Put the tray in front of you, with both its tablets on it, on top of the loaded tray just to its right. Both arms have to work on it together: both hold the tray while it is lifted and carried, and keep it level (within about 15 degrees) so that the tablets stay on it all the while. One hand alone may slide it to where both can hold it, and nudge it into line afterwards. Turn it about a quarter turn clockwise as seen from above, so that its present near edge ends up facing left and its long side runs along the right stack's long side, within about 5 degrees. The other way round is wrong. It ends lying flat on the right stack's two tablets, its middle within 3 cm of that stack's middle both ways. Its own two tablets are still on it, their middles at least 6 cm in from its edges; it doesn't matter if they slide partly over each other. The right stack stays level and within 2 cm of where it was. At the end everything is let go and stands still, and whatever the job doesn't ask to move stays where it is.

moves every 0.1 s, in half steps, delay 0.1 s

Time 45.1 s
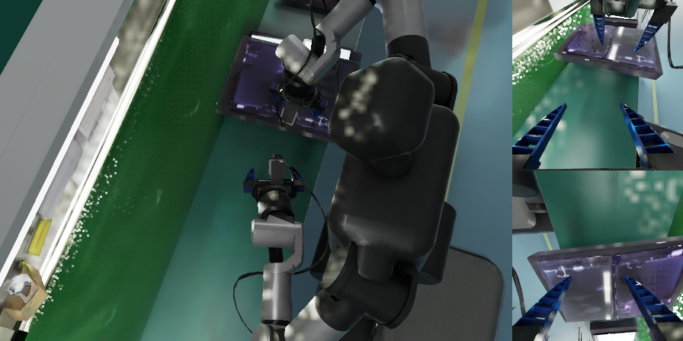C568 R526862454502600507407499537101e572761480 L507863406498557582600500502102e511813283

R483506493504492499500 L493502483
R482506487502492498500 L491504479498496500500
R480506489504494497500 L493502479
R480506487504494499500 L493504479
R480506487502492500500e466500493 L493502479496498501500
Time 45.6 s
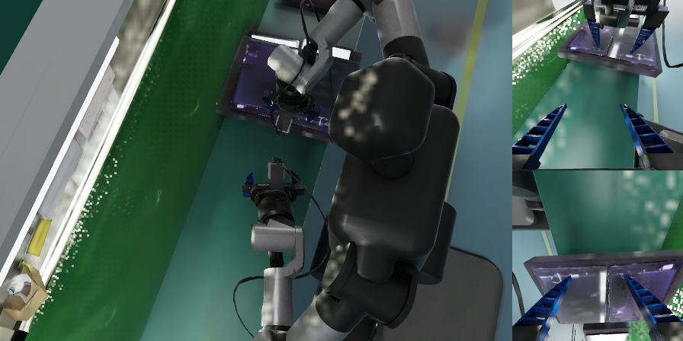C568 R521863450502600509405499531101e566766479 L507862403497558582600500503102e511812281

R480506489502492498500e463496494 L493502479
R483502497504496499500 L493504483
R487506494 L493506483
R487512492502498498500 L493502481
R482514489e468502489 L493502479496498499500
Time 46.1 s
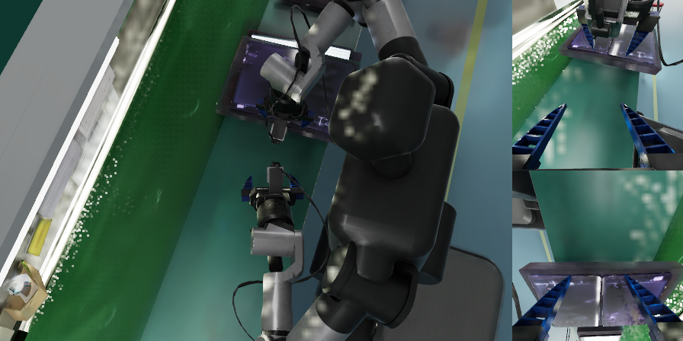C568 R517864446502600510403499526101e559767477 L506862399497558581600500504102e511811278

R482514489e466496489 L493502479e510498486
R483512493 L493502481e512498486
R485510492502498500500 L493504481
R487510494 L493504483498496500500
R489510496 L493504483
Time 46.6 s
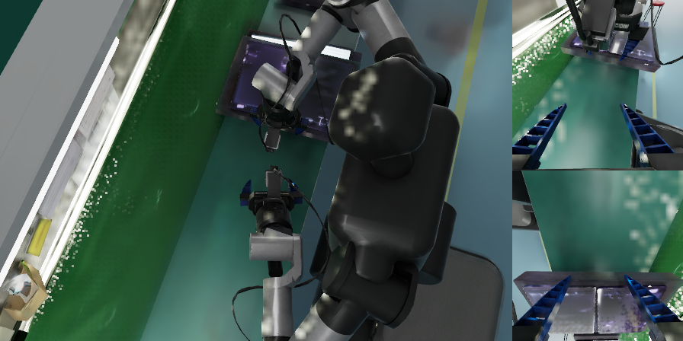C568 R512867440502600509403499524101e552769474 L505861396496559581600500505102e512810275

R492508501e477486494 L496506486
R497510509e481482495 L494504487
R499512516 L493504485
R501514516 L493504483
R502514512 L495504485496498501500
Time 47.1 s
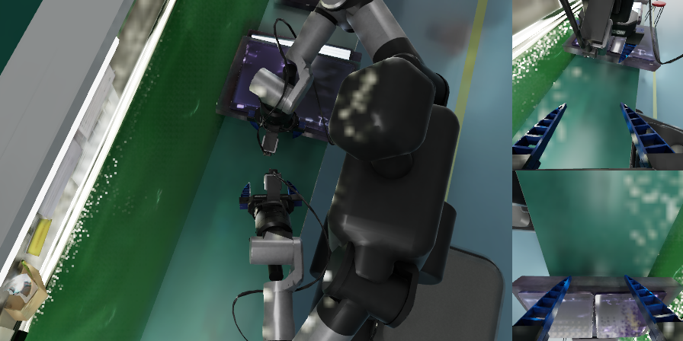C568 R511870440502600510403499524101e549768473 L504860393496559581600500506102e513809273

R504516510 L496504486
R504514510e491494497 L494504487
R504512510e489490498 L494504487
R500508512 L494504489
R500508512 L494504489
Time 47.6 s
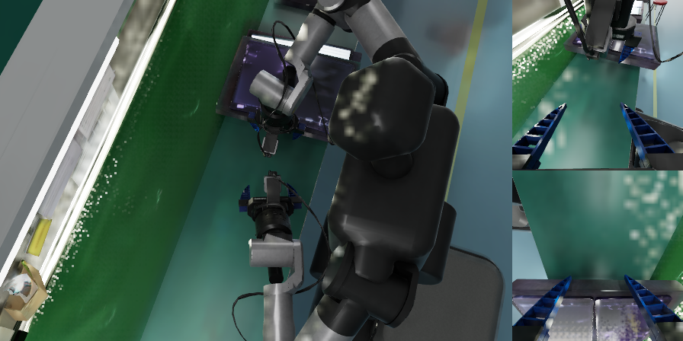C568 R511872440502600509403500524101e548768472 L504860392495560580600500506102e513808271

R500510512 L494504489
R502510512 L496504488
R504510510 L496504488
R504510510 L496504488
R504510510 L494504491
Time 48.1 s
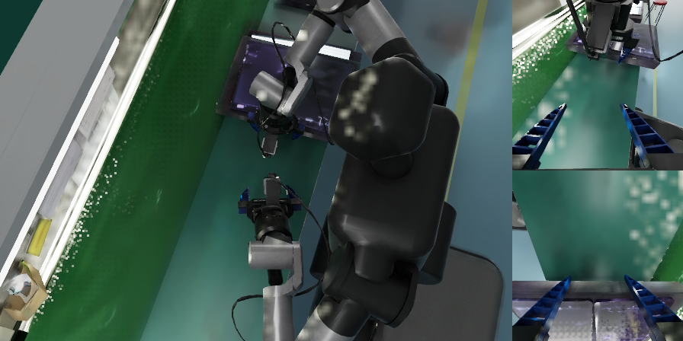C568 R511874440502600510403499524101e547768472 L504860390495560580600500506102e513807270

R504512512 L496504488496498501500
R502512512e493496497 L494504489
R504510512e491494497 L494504489
R500506510 L494506491
R500504510 L497504492
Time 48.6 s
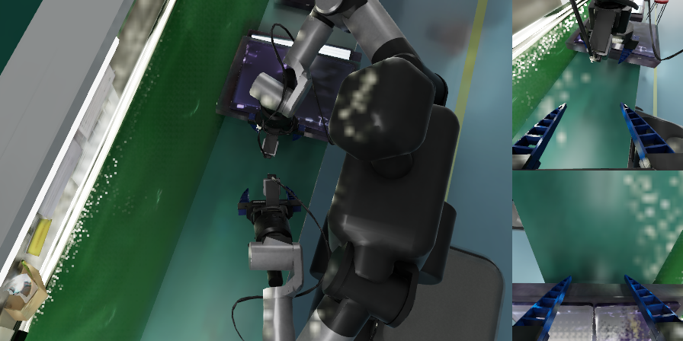C568 R511876441502600510403500524101e547768471 L503859389495560579600500506102e513806269

R500502510 L497506492
R500500510 L497506492
R500500510 L497506494
R502502510 L497504496
R501502508 L497504496
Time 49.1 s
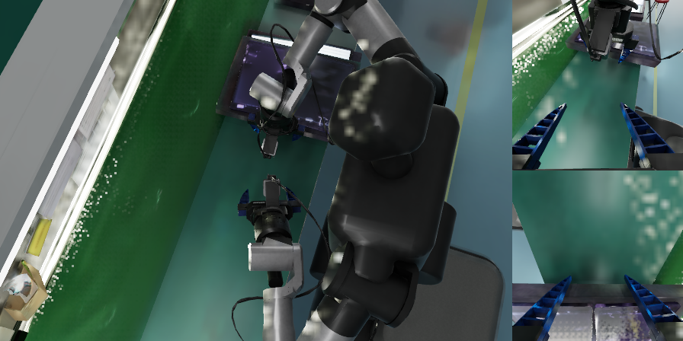C568 R511876441502600510403500524101e546768471 L503860389495561579600500507102e513806269

R501500506
hold
hold
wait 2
R506500509
R509502521
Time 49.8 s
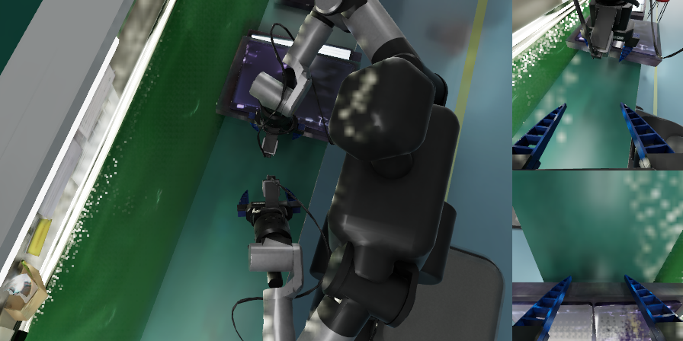C568 R511876443502599510403499525101e547768472 L503860389494561579600500507102e513806269

R509500521
R507498515
R504498512
R507496517
R508496523
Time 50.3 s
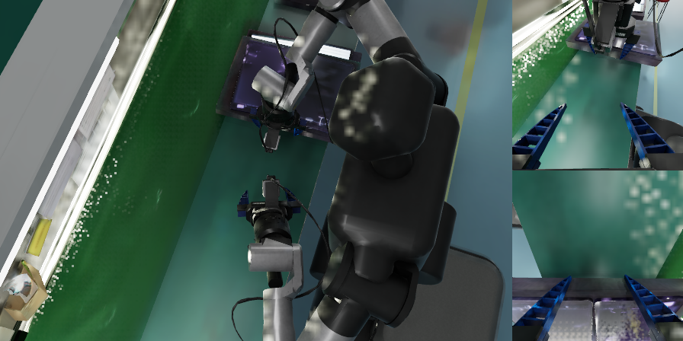C568 R513876445502600509403499524101e549766473 L503860389494561579600500507102e513806269

R506496525
R506496527
R507496529
R507496531
R507498531
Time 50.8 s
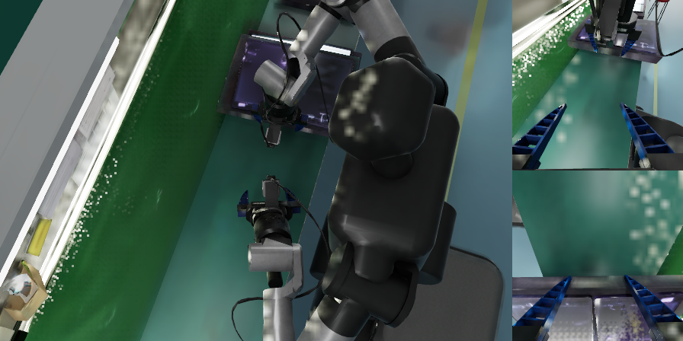C568 R514875449502600508403500524102e552764475 L503860389494561579600500507102e513806269

R508498537
R509500543
R512500547506502497500
R514500546506502497500
R513500541506502497500
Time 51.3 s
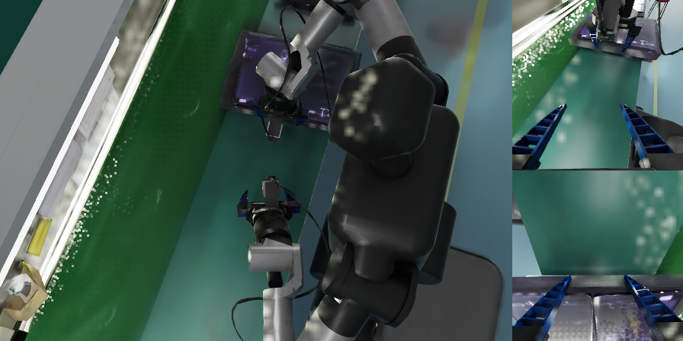C568 R514875453502600508403500524102e554763476 L503860389494561579600500507102e513806269

R500500500500500500500
R500500500500500500500
hold
hold
hold
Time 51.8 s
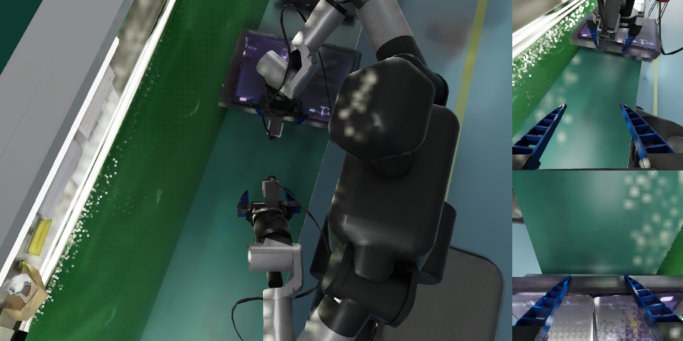C568 R515875453502600508403500523102e554763476 L503860389494561579600500507102e513806269

hold
R499510496502506500500
R497520492506512499500
R501514496504508497500
R505504505
R504498514
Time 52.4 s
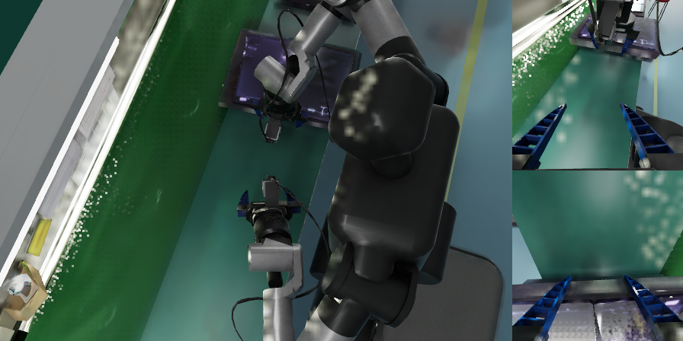C568 R515877453503599510404500528102e553765475 L503860389494561579600500507102e513806269

R505498515
R507496519
R508494523
R510494525
R510496525
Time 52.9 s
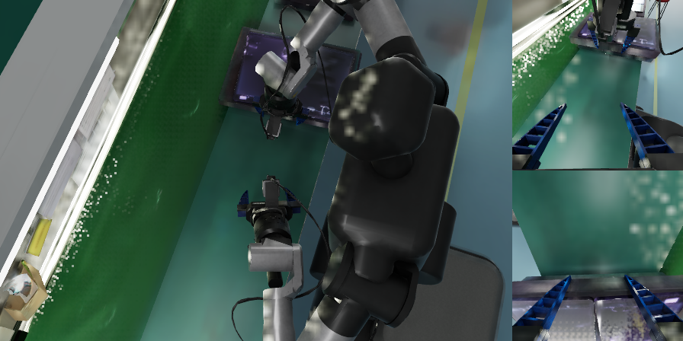C568 R515876455503600509404500527102e554763476 L503860389494561579600500507102e513806269

R510496525
R512498526
R512498526
R512498526
R513498528
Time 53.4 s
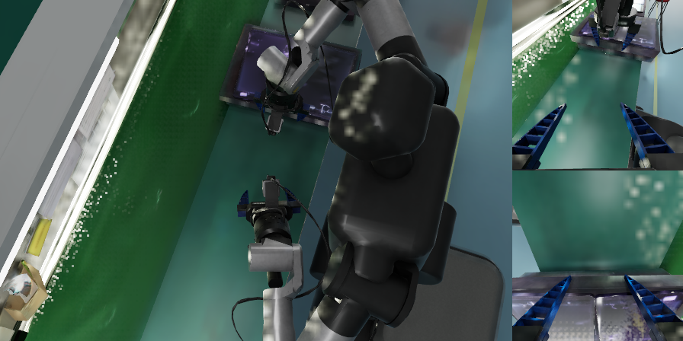C568 R516875458502600508404500527102e556762477 L503860389494561579600500507102e513806269

R513498530
R513498530
R513498530
R513498530
R513498530
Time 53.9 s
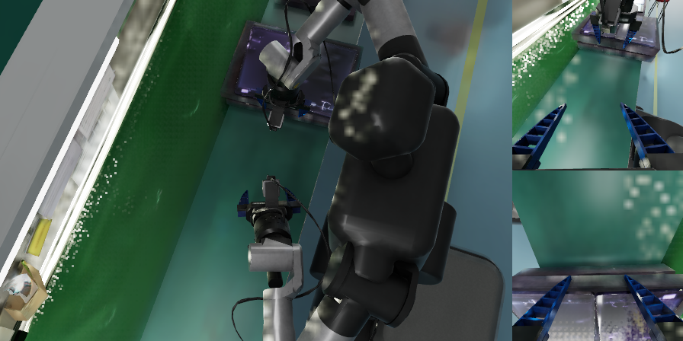C568 R517875461502600508404500527102e558761477 L503860389494561579600500507102e513806269

R510498527
R510498527
R509500519
R506502513
R505504507
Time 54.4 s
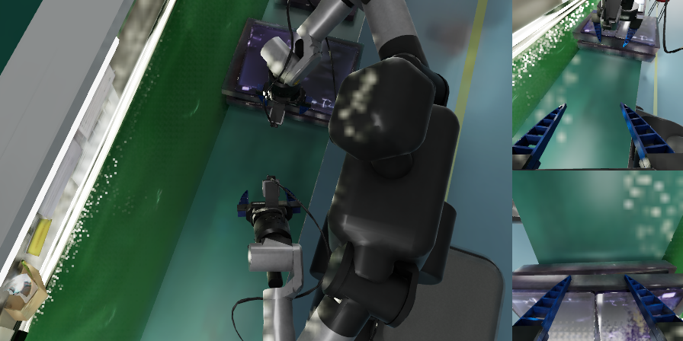C568 R517874463502600508404500528102e559760478 L503860389494561579600500507102e513806269

R505504503
R504504501
R504504499
R502502498
R501502496
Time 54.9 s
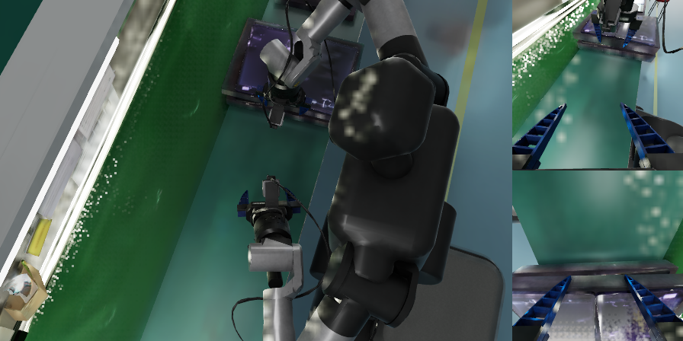C568 R517875462503599510404500528102e558760477 L503860389494561579600500507102e513806269

R499502492
R496500490
R496500490
R496500490
R496500488
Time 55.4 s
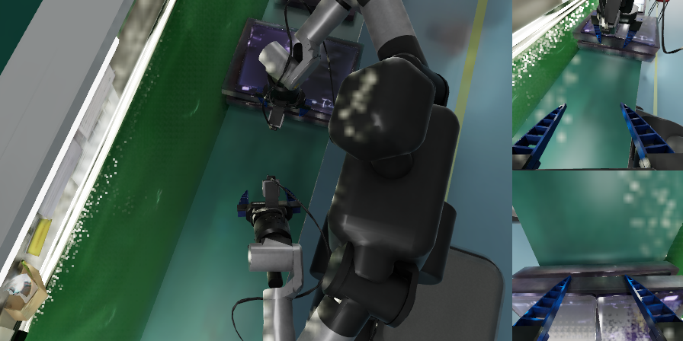C568 R517875461504599510404500529102e557761477 L503860389494561579600500507102e513806269

R496500490
R497500494
R497500496
R497500496
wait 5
R499490492
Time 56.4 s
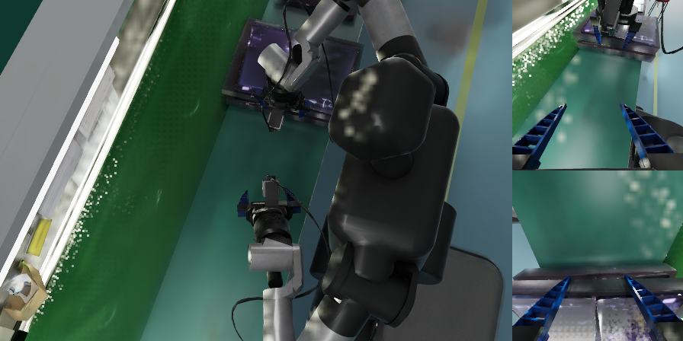C568 R517875460503599510404500529102e557761477 L503860389494561579600500507102e513806269

R496480486
R493474485
R493474485
R493474485
R494482489
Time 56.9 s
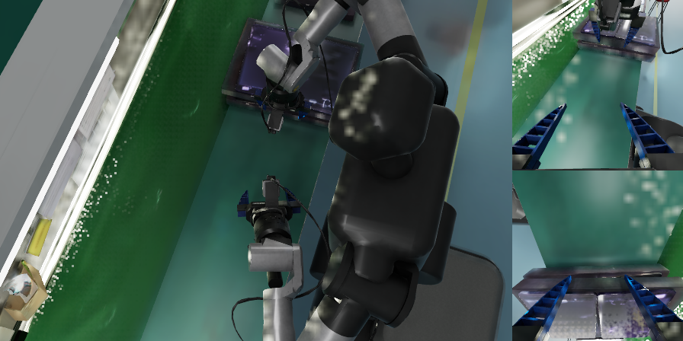C568 R516870456504599510404501528102e556759477 L503860389494561579600500507102e513806269

R495480493
R497476492
R492470491
R494470491
R494472491
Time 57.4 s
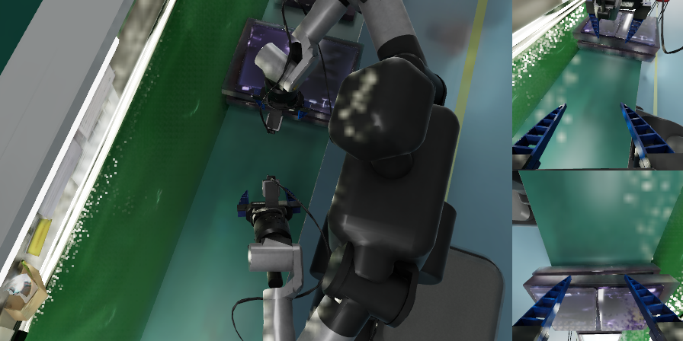C568 R515865454504599510404501528102e556757477 L503860389494561579600500507102e513806269

R494472491
R494472491
R494472491
R497482494
R498494500
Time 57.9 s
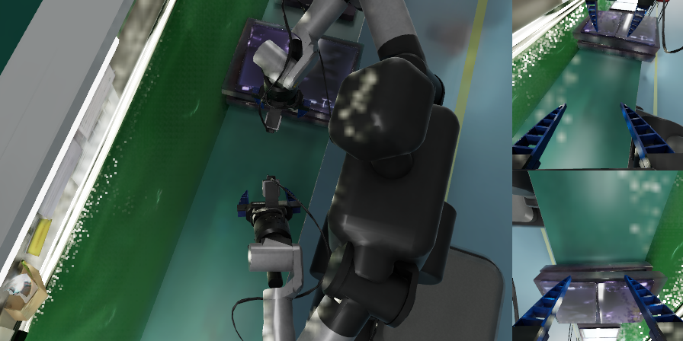C568 R514858451503599510404500528102e556754477 L503860389494561579600500507102e513806269

R500498502
hold
hold
hold
hold
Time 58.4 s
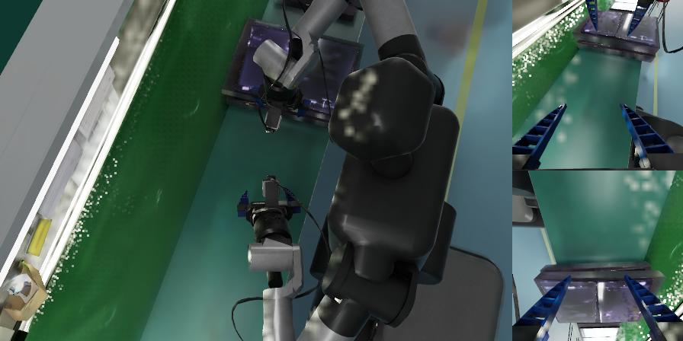C568 R514858451503599510404500528102e556754477 L503860389494561579600500507102e513806269

hold
hold
hold
hold
hold
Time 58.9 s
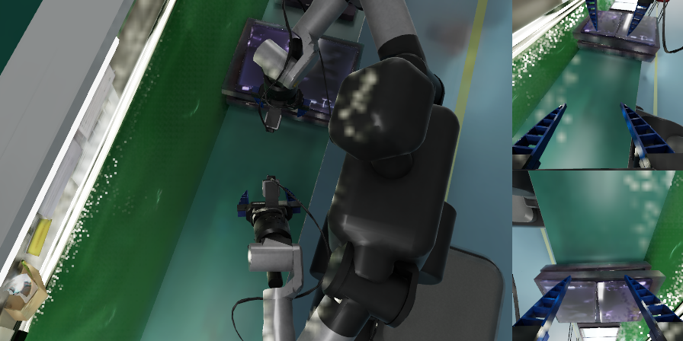C568 R514858451503599510404500528102e556754477 L503860389494561579600500507102e513806269

hold
hold
hold
hold
hold
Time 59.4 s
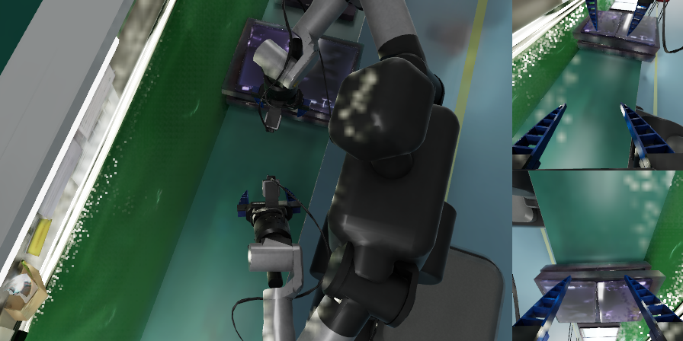C568 R514857451503599510404500528102e556754477 L503860389494561579600500507102e513806269

done
